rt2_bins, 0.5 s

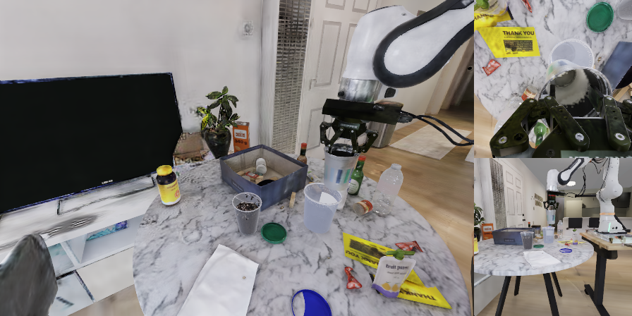R 496 -36 269, 5 -2 -100, 97 22 4, 53. Camera 334 529 529, 65 -61 -45, -70 -72 -3

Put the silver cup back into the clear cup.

0 137 135 128 129 128 129 100
